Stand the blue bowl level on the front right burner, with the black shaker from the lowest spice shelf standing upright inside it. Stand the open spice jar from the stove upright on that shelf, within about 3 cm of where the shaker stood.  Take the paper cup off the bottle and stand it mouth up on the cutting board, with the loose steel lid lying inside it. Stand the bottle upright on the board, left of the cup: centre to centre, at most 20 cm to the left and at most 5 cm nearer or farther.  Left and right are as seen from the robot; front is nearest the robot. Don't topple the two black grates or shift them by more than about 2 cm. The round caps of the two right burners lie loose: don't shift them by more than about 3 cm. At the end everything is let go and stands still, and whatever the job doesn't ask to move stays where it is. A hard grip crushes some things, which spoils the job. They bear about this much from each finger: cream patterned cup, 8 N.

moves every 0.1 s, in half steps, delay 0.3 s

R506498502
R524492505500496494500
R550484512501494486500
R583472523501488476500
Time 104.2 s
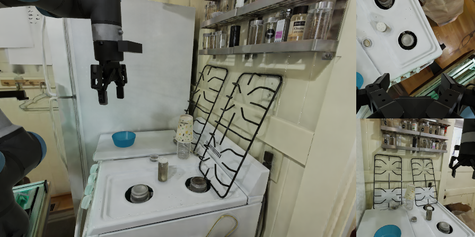C517 R455535385502600498480499402085

R617458534501484468500
R648444549500480458500
R674430562502476450500
R695416575502474442500
R707404591504472436500
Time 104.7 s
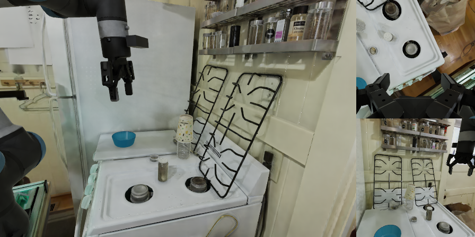C517 R465531387511599499483501401085

R714392604504470432500
R714382616503468428500
R661408592502476444500
R656402600502476442500
R650398607504476442500
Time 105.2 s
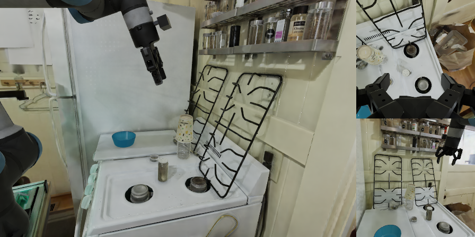C517 R494518399540592504498505400085

R650388621504474436500
R647382629506474432500
R635382633506476432500
R617388630508478434500
R598396623508480440500
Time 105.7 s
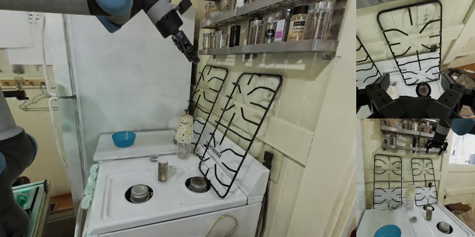C517 R519502415566574513513505401085

R578410609506482446500
R559424594506486454500
R543440577505488462500
R530458555503492474500
R517476535501494484500
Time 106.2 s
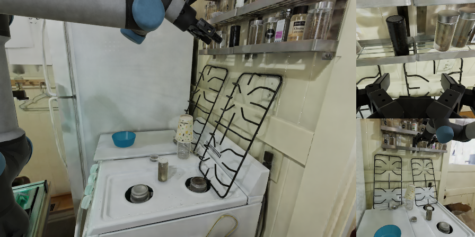C517 R536485434585548524526502403085

R511488522502498490500
R506496512
R502500506
R502502504
R500504502
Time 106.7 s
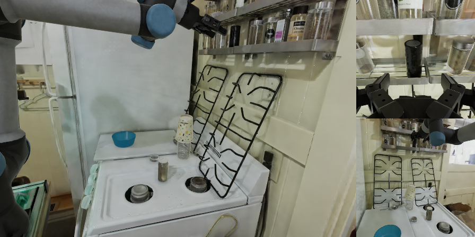C517 R541479441589535528530500405085

R500504502
R500504502
R500504500
R500504500
hold
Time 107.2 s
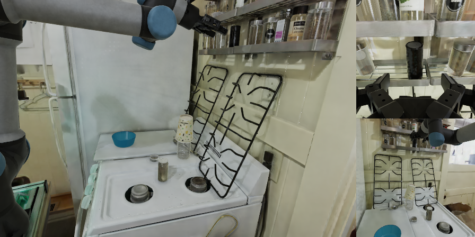C517 R541478442590534528530500405085

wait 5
R512500504500500500481
R522500507500500500481
R532498511500500500481
R538496513
R543496514500500500494
R545496514
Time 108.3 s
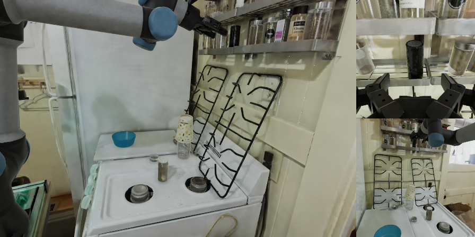C517 R542479442590534528530500405079

R547496514
R547496514
R546496512
R544496512
R540496511
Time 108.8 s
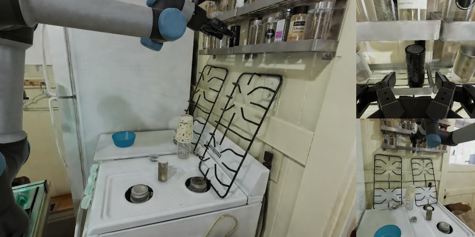C517 R548479445590535528530500405066

R536496511
R528496507
R520496505
R514496503
R508496502
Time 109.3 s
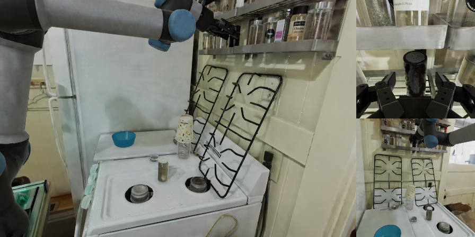C517 R554479447590535528530500405066

R506496500
R504496500
R502496500500500500460
R502496500500500500460
R500498498500500500460
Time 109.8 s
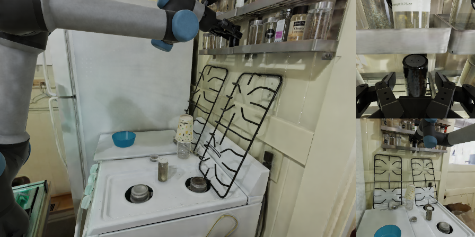C517 R556479447590535528530500405066

R500498498
R500500498500500500460
R500500500500500500463
R500500500500500500464
R500500500500500500464
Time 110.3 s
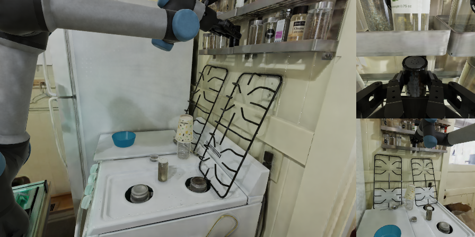C517 R556479447590535528530500405037

R500500500500500500464
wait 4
R500484500
R498470500
R498464500
R498462500
R498470500
R498478500
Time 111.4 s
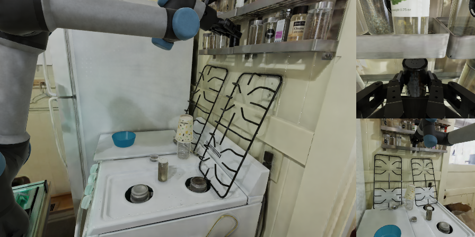C517 R556478447589535528530500405037

R498486500
R498490500
R494492498
R492494498
R486496497
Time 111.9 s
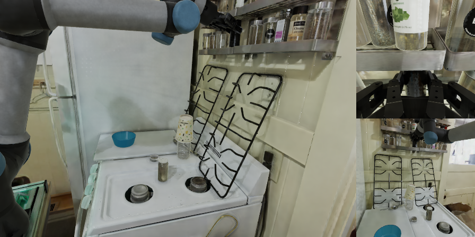C517 R556474447589535528530500405037

R480498495
R470500491
R464502489
R458502488
R454502488
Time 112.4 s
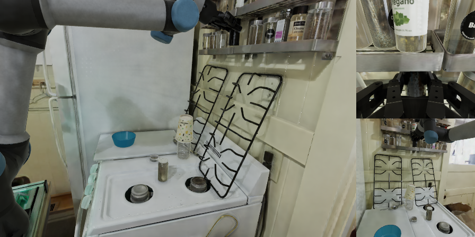C517 R555473447589535528530500405037

R451502486
R451502486
R462502489
R464502489
R466500491
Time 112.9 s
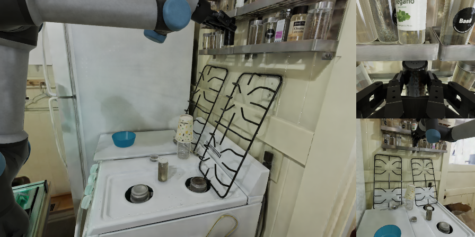C517 R549473445589535528530500405037

R470500491
R470498491
R470494493
R472492493
R476494495
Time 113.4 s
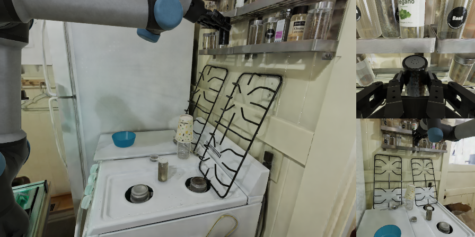C517 R544473443589535528530500405037

R464476491
R451460486
R458464488
R468472491
R480484495
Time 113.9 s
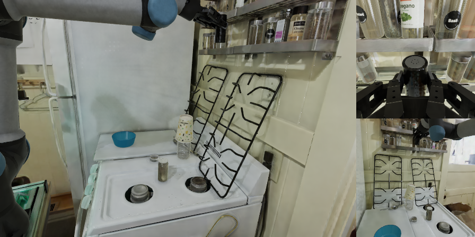C517 R540471442590535528530500405037

R488494498
R492498498
R494500500
hold
hold
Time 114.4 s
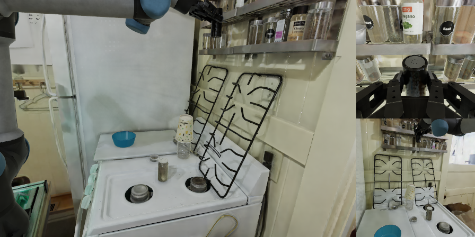C517 R536467441589535528530500405037

hold
hold
hold
hold
hold
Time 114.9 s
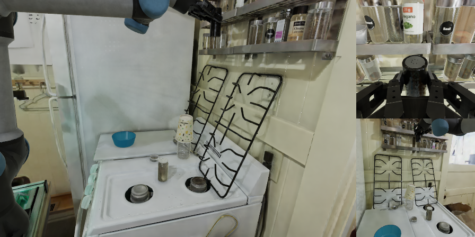C517 R535467441590535528530500405037

R502512506498496500490
R501546526496488502490
R498600556490474506490
R487664591486458508490
R468730621482442513490
R470698601484450511490
R442738616482438513490
R451680584488454508490
R416726599486440510490
